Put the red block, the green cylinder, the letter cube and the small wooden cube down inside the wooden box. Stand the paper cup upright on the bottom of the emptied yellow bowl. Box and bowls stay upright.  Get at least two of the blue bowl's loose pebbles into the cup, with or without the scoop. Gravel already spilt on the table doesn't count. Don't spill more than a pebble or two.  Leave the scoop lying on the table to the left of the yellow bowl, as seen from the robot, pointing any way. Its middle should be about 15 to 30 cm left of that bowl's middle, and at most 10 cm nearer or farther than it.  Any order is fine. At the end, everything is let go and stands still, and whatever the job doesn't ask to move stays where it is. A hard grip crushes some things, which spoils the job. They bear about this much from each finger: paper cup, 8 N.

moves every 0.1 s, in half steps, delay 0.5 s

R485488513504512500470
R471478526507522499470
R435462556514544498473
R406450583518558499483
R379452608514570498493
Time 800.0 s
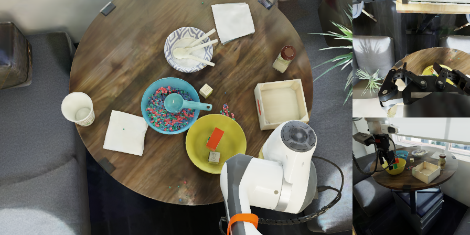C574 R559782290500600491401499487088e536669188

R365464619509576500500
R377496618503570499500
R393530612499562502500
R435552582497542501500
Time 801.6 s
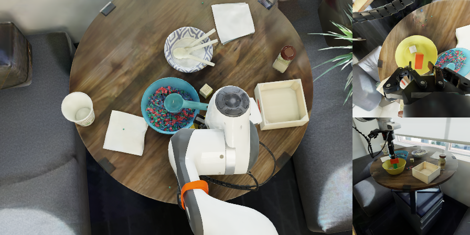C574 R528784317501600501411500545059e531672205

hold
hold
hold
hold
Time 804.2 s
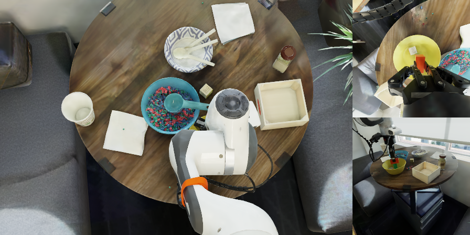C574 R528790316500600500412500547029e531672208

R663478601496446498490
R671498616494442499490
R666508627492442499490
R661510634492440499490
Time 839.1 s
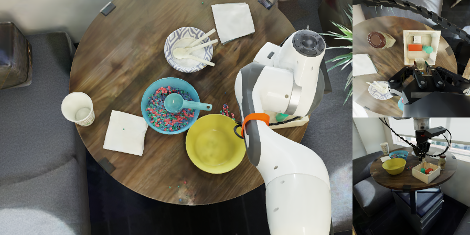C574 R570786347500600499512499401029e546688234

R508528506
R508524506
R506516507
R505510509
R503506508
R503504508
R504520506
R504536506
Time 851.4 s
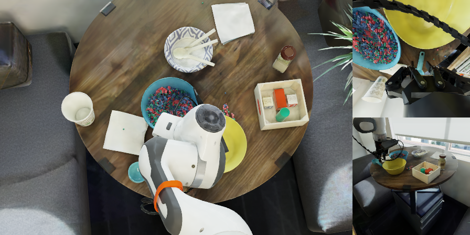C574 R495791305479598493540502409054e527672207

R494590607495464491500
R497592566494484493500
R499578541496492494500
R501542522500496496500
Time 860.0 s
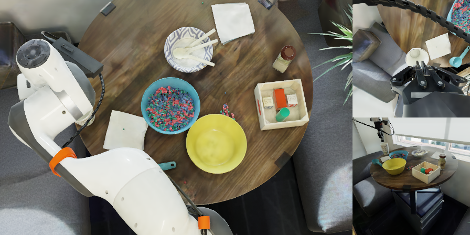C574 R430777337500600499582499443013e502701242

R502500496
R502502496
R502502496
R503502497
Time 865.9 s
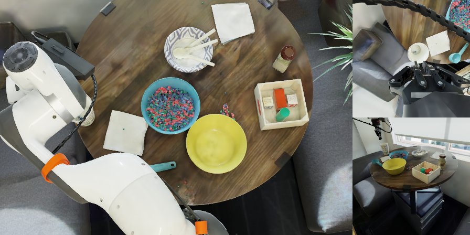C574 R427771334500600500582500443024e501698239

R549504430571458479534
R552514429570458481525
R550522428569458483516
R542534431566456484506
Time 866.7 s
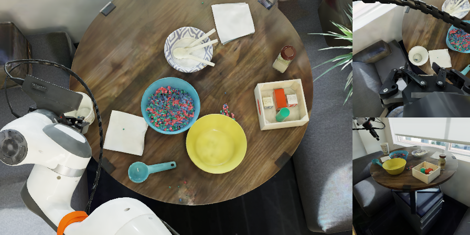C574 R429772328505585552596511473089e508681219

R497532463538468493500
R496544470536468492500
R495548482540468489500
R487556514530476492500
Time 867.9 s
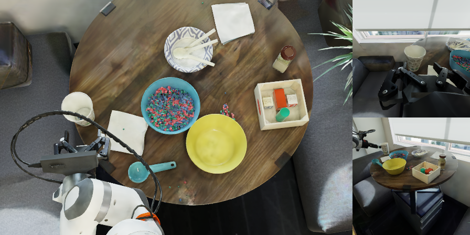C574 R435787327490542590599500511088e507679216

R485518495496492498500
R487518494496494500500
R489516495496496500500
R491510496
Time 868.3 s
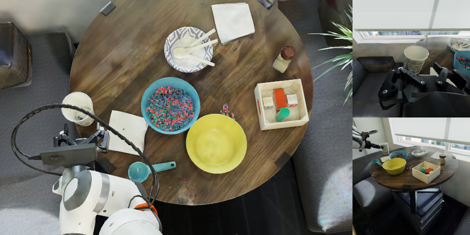C574 R434789330489541591599500511088e505682220

R495504498
hold
hold
hold
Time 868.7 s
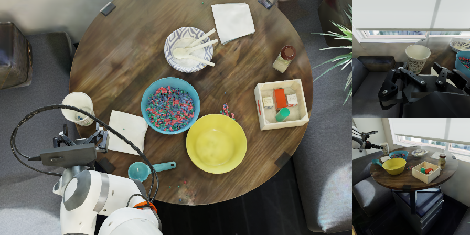C574 R432790330488542590599500514088e505682220

hold
hold
hold
hold
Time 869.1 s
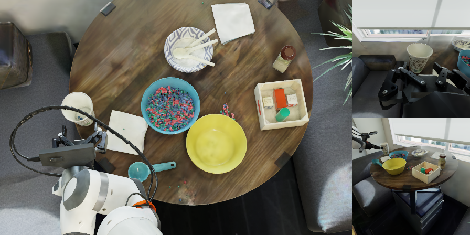C574 R431791330487542590599500515088e504683221

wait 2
R499504513
R495510526
R496510524
R493512521
R494512513
R494510508
R495506506
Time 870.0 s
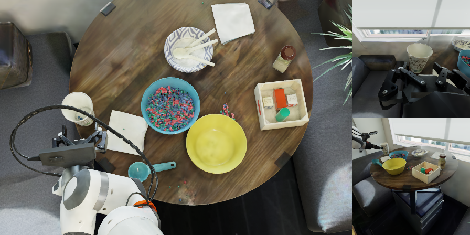C574 R432791330487542590599500514088e504683221

R495504506
R494512524
R491522540
R492528551
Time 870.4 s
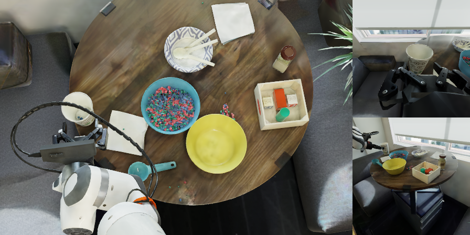C574 R432792332487543590599501514088e504684223

R494532558
R496524544
R494516528
R494508513501498498490
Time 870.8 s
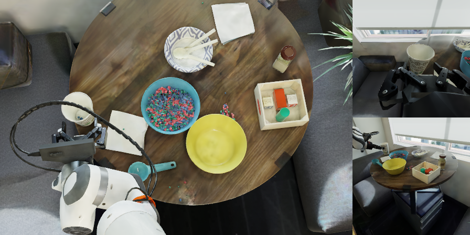C574 R431792334487542590599501514088e503685225

R496502505501498498490
R497500501501498498493
hold
R506486501
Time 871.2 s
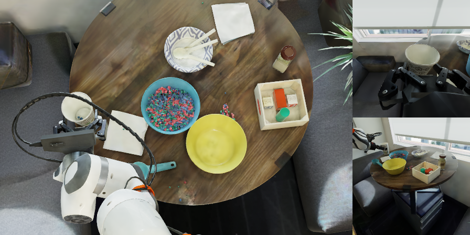C574 R430796341487543590599501514088e502689229

R513472501
R513450501
R512430499
R509406495
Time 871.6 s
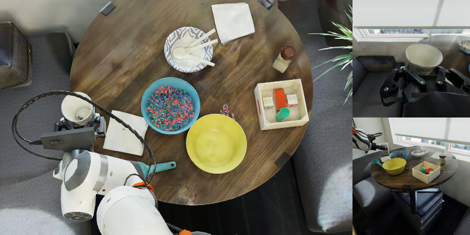C574 R430797341487542590599500515079e501690230

R509392491
R515376487
R523364482
R570390472497520501500
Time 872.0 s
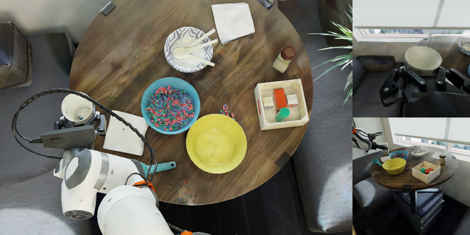C574 R430793342486542590599500516079e502688228

R614420461497538501500
R653462448498548499500
R675488438499554497500
R685500434500554496500
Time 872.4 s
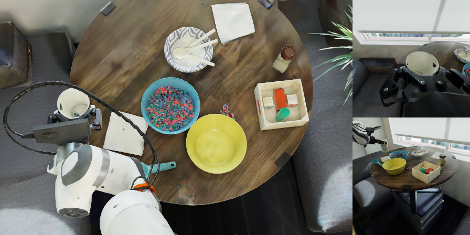C574 R429777343485542590599500517079e506683223

R688500433500554496500
R690496434499556497500
R689494431499556497500
R689492431501556498500
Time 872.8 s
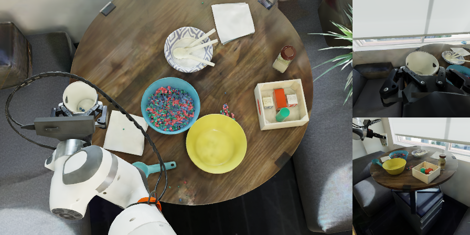C574 R442767341500542591600502499079e511678215

R687492430501554498500
R684494431500554500500
R684494431500556500500
R682494431502556501500
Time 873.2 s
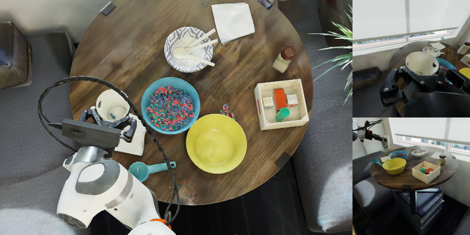C574 R463768337520543588597501477079e515674209

R681494430502556501500
R677496428502556501500
R677496428502556501500
R663512430502552501500
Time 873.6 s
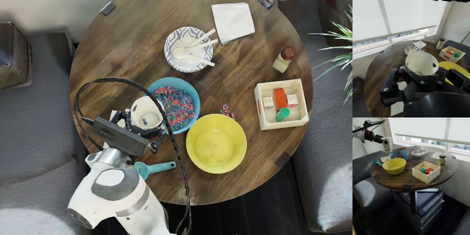C574 R487768331542543580589500454079e520672203

R648530433503550499500
R607564443503536499500
R568594451503524499500
R537600462501514498500
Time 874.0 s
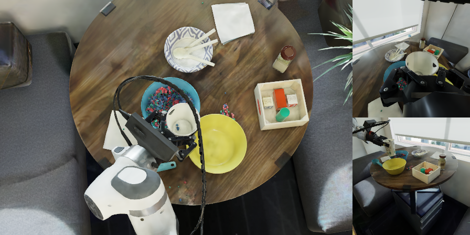C574 R514767325563543565572499431079e523671200

R521594472502510496500
R517580481502506496500
R513570486503506497500
R511558490503504497500
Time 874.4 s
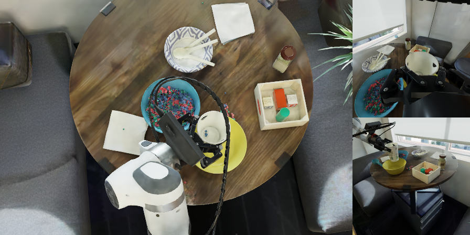C574 R530772320572543554560500420079e524671201

R510552492505504498500
R510534493504504500500
R509518495
R508506497
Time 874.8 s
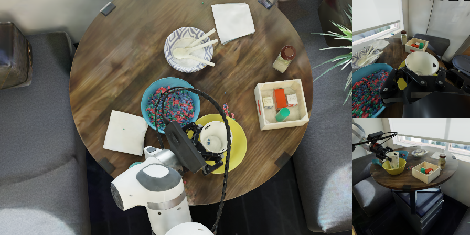C574 R532787317574544551557499418079e521673209

R508498497
R509498495
R510498493
R510498493
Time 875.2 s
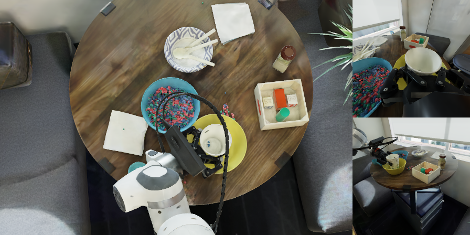C574 R532794317574543551557499418079e519675213

R510498493
R510498493
R507498494
R505498494
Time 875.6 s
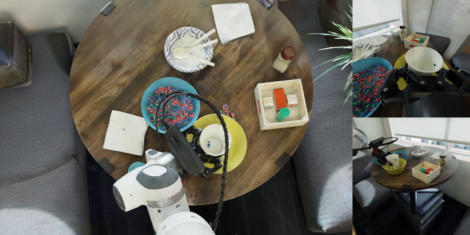C574 R532794317574543551557500418079e519676214

R503498493
R501498494
R500498496
R496498498
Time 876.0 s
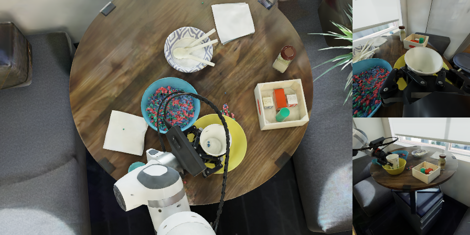C574 R533794317575543551556501417079e519676214

R496498498
R496498498
R496498498
hold
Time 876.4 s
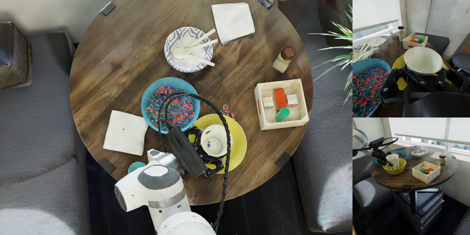C574 R534794317575543550556500417079e519676214

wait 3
R500498500500500500510
R500500500500500500510
R500500500500500500508
hold
R493492486
R485486474
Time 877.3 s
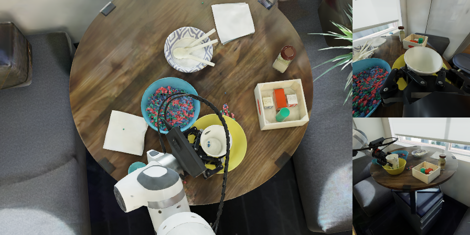C574 R533794316575542551556500417081e519676214

R463474459
R446464449
R432450447
R424440449
R437442459
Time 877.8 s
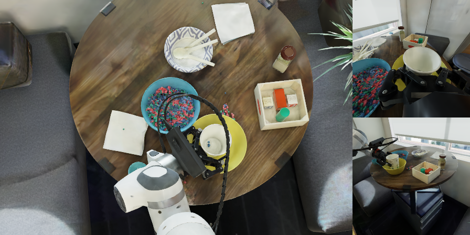C574 R533794316575542551556500417088e519675213

R450450469
R474468480494502499500
R492486488492502499500
R501498492492502499500
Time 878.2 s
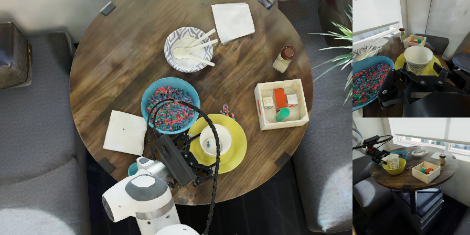C574 R523788310575541552556502417088e519673208

R502504495492502499500
R502504495491502500500
R502504496493502501500
R501502498494502499500
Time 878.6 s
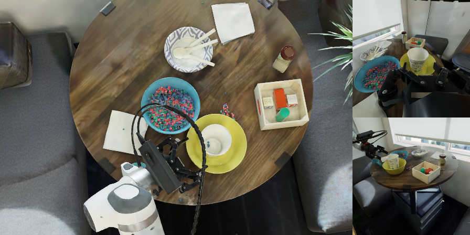C574 R517782307575541553556503417088e519672203

hold
R498498504
R498496505
R498496505
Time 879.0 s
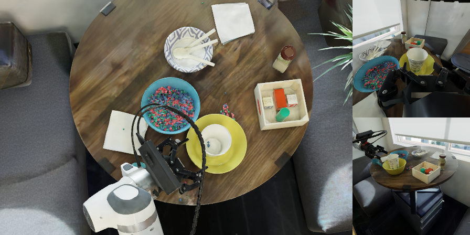C574 R517782306575541552556502417088e519672203

R498498504
hold
hold
hold
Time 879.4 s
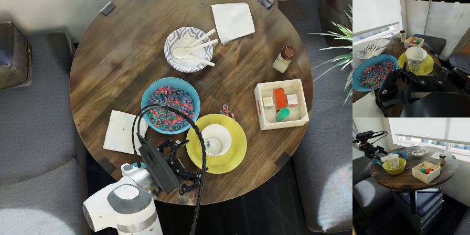C574 R517782305576542550556499417088e519672203

hold
hold
hold
hold
